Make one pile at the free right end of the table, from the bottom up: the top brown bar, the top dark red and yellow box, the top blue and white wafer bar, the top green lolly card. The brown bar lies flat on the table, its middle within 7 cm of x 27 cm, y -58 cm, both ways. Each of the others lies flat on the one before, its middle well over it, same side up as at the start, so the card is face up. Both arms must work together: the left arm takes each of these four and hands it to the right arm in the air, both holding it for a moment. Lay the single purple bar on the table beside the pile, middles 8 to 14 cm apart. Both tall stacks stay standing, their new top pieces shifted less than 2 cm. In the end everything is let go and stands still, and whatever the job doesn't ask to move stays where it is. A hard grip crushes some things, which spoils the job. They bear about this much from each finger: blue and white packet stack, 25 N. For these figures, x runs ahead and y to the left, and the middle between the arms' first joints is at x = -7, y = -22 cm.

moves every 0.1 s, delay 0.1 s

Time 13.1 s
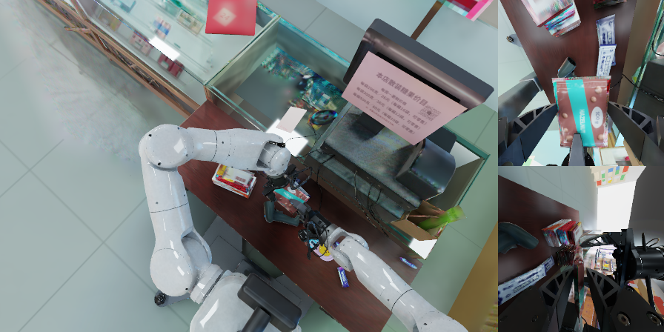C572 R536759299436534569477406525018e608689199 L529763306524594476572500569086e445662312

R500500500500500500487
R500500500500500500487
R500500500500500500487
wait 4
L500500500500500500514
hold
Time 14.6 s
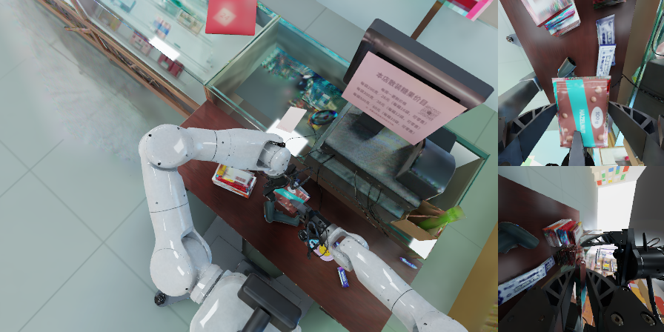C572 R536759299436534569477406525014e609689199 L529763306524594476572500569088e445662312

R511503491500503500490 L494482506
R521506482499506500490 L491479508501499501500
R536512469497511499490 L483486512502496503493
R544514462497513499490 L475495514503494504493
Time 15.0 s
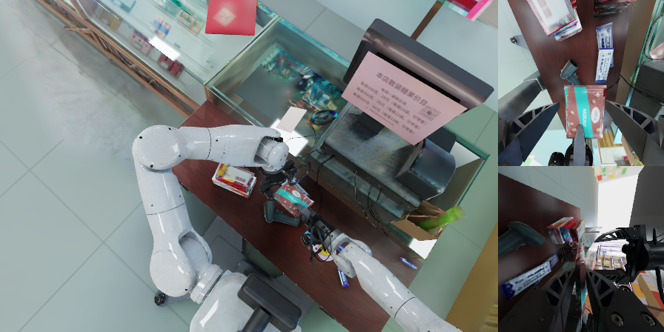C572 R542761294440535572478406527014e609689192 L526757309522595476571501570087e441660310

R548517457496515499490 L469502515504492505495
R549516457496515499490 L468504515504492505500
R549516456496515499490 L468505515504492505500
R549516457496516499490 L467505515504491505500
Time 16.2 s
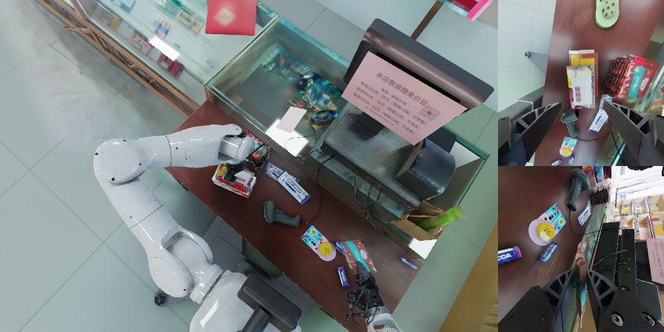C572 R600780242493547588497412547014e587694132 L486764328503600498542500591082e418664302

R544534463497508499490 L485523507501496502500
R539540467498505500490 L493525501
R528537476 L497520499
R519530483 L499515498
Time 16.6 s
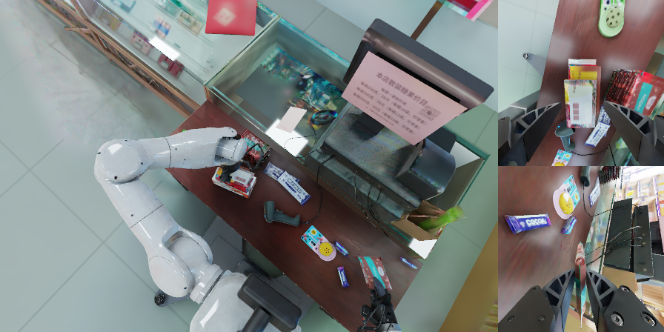C572 R617792229503548587502412548014e591694136 L481773330501600500537500593082e417667303

R508517491 L500508500
R501509494497498499490 L500503500
R499502498
hold
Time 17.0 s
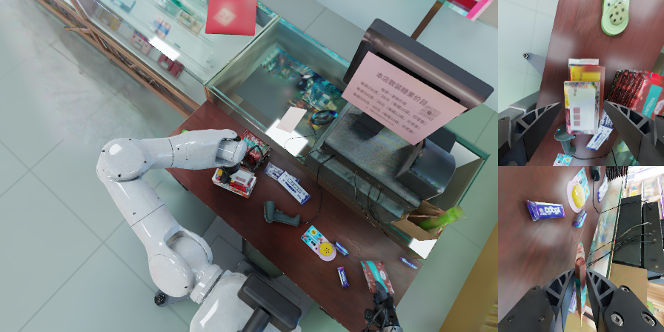C572 R620798226502550587501413550014e599692146 L481776330500600499537500593082e418668304

hold
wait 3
R500507500 L499506500
R501514500 L499513499501501500500
R498520498499499501490 L498516498
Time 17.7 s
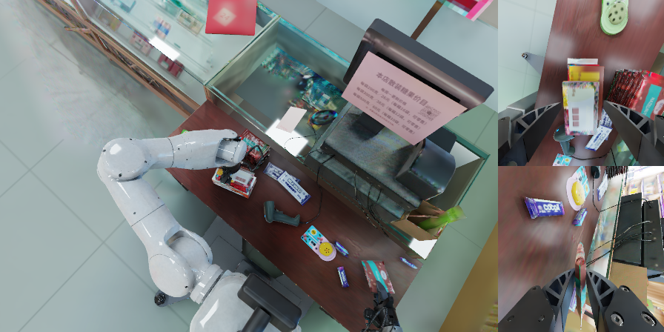C572 R621799226504549587501413549014e601693149 L481777330501600500537499593082e419668304

R498520498 L498516497
R498512499500500500540 L499510498500500501463
R499504500500500500540 L499504499500500501463
R500501499500500500540 L500500500500500500477
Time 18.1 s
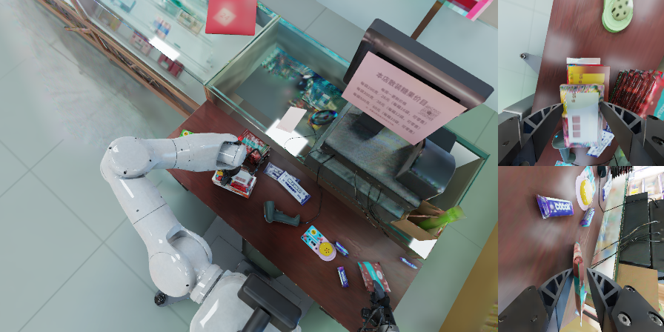C572 R620805226503550587502413550032e605695159 L481782330500600501538499592068e420670306

R501500500500500500540 L499500500500500500478
R500500500500500500533 L499500500500500500478
R500500500500500500518 L499500500500500500478
R500500500500500500505
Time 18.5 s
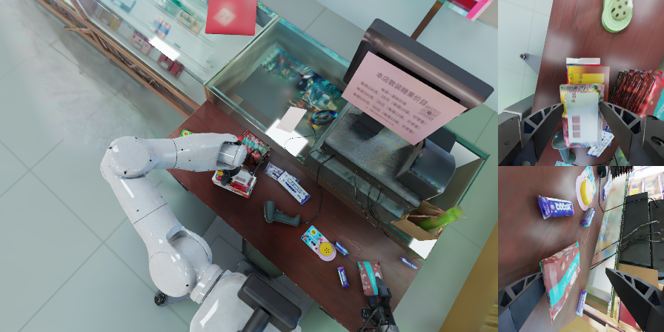C572 R620805226503550587502413550087e605695159 L481782330500600501538499592067e420670306

hold
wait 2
R500499492
R500498484
R500498477
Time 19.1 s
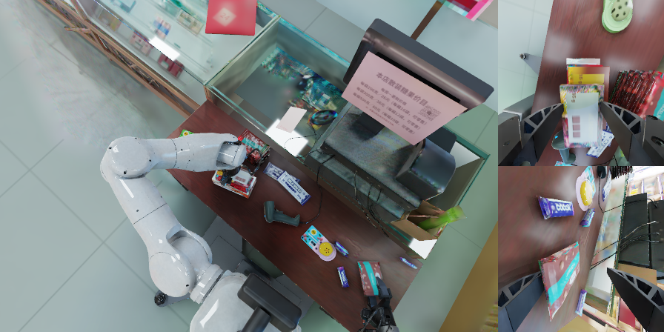C572 R620804225503549587502413549089e605695158 L480782330500600501538499592067e420670306

R500498476
R500498478
R500498481
R500499489
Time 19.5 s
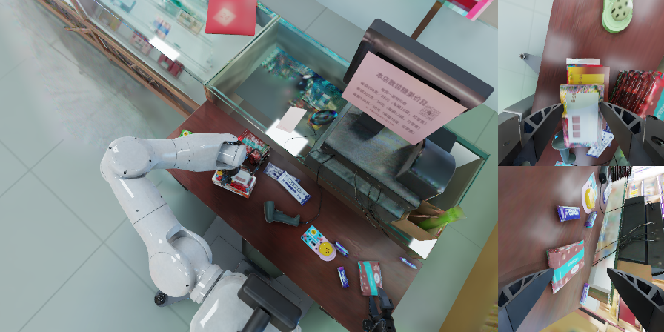C572 R620803216503549587502413549089e603694153 L480782330500600501538499592067e420670305

R501500495
hold
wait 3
R499487497 L500495500
R499473496 L500489500
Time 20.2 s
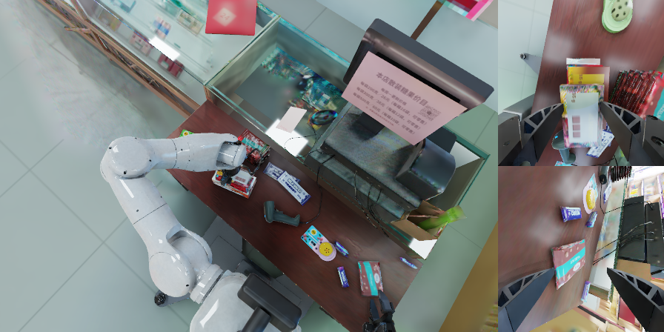C572 R620803213502550586501414550089e599694148 L480782330500600501538499592067e420669305

R499460502501503502500 L502482501
R499451509501504502500 L502478502
R481459525497503508500 L506477500501501500490
R465471539494504514500 L510478499501502500490
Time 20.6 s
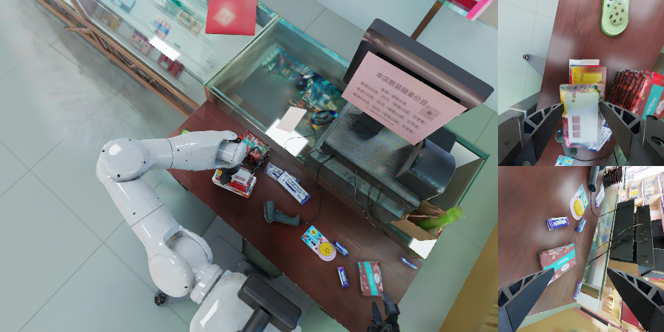C572 R618791214501552585505415552089e581693126 L480776329500600500538500592067e418668304

R455475549494502517500 L519482494500505499490
R455477548493502517500 L526487491500506499490
R454478548493502517500 L530492487500508500490
R453478548493501517500 L531494486501509501490e531485510
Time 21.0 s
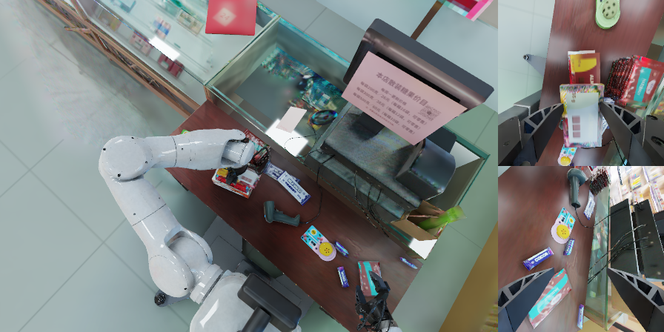C572 R600780232492562578531427561089e580691126 L489768326501600500544500590067e422663305

R453478548493501517500 L532495485501509501490e533485509
R453477548493501517500 L532495486501509500490
R453478547492501517500 L533495486500509500490
R453479547492500517500 L533495485500509500490
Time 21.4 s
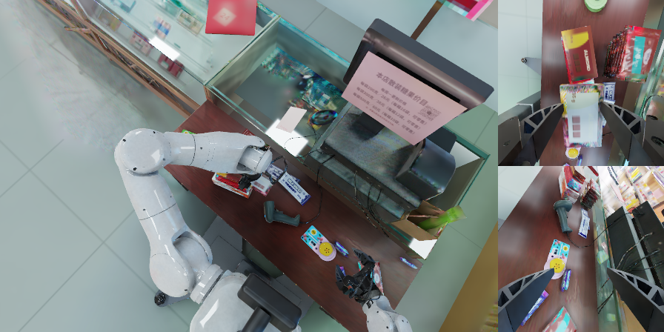C572 R582772251478566572552446566089e591691136 L502766320501600501555499584067e434659308

R452479547493500517500 L533495486500509500490
R453480546492501517500 L533495486500508500490
R455480546492501516500 L533495486500508501490e535490501
R456480547493501516500 L532495486500508501490e535490499
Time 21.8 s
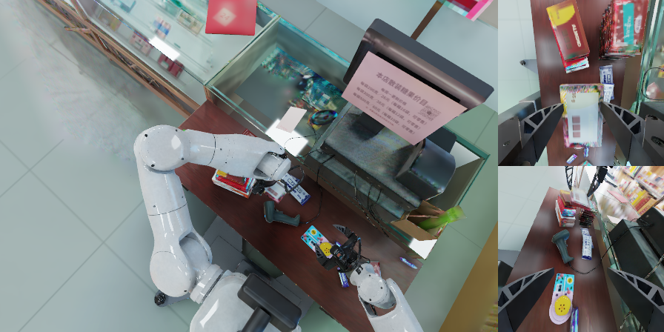C572 R563764270463567565566470569089e605689158 L515764314501600500564499577067e446656310

R456481546493501516500 L528495489501508500490
R457482544492501516500 L523496490501506500490
R466486534494501512500e502505545 L517498492500504500490
R476490525496500508500e499507531 L513498494500503500490
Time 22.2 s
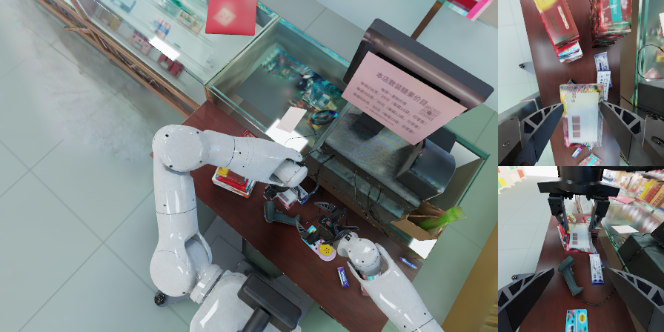C572 R547756288449563559572494569089e610687182 L525762310500600501571499570067e457654309

R487495512498500505500 L507499497
R495498504 L503500499
hold
hold
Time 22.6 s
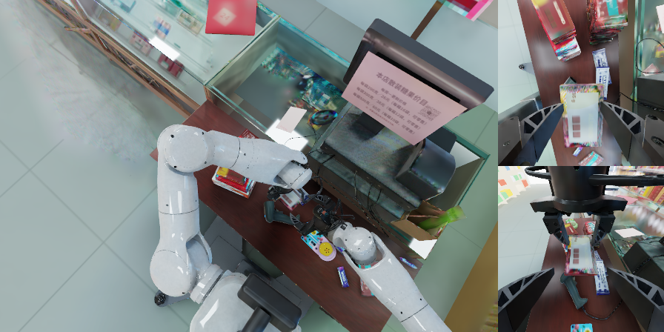C572 R542755293446562557573500569089e610688189 L527762309500600501573499569067e459654309

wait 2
R494505506
R489510512
R486514514500499501500
R485515514
R487514513
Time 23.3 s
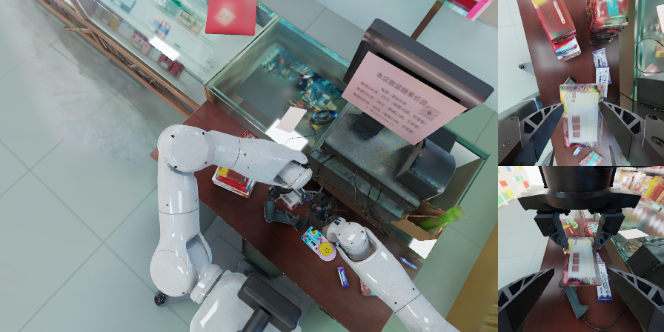C572 R538759297445561557572500569089e609691196 L527762309500600501573499569067e460654309

R488512511
R494507506500500500460
R498502502500500500460
R500500501500500500470
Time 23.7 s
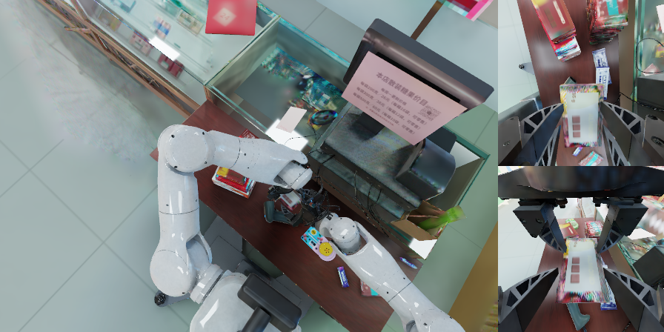C572 R534763301445561557572500569072e608693201 L527762308500600501573499569067e460654309

R499500500500499500478
R499500499500500500478
R499500499500500500478
hold
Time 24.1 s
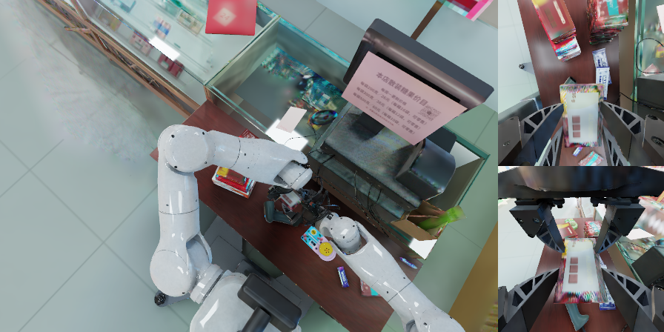C572 R535763301445561557572500569068e608693202 L527762309500600501573499569067e460654309

hold
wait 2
L500500500500500500517
L500500500500500500517
L500500500500500500513
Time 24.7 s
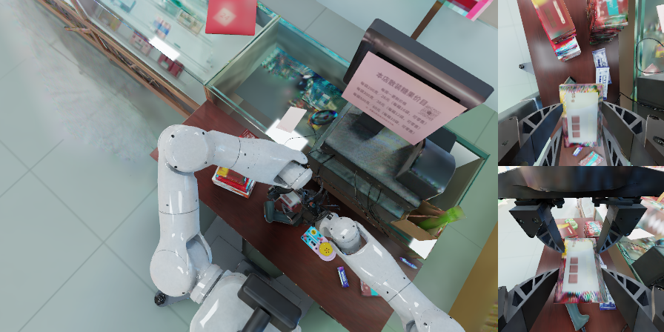C572 R534763301445561557572500569068e608693202 L527762309500600501573499569070e460654309

R502500501
hold
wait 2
L500494499
L500488499
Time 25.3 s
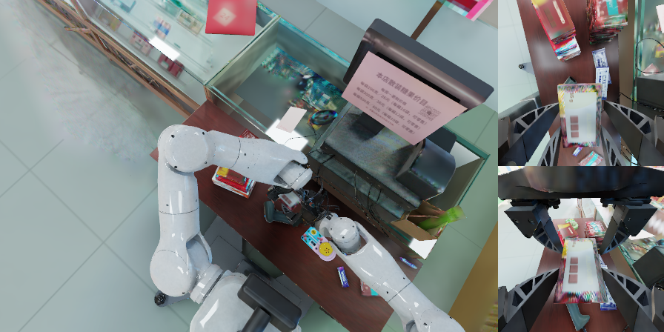C572 R534763301445561557572500569068e608693201 L527761309500600501573499569083e459653309

R510504492500503500490 L502481502
R519507483500505500490 L504478504
R531513470499509500490 L513489513500500498500
R539515463499511500490 L520502520499500498500
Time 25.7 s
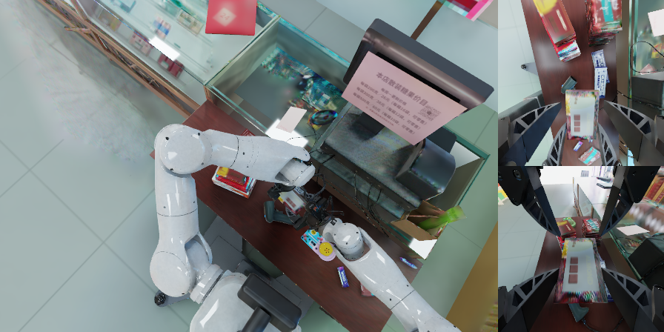C572 R540764296448561560576500565068e609693194 L529755310501600500573499569083e459651308

R543517458499513500490 L520515522
R544517458500513500490 L520520521498499500500
R543517457500513501490 L518527515498499500489
R544517457499513501490 L516531512498499499489
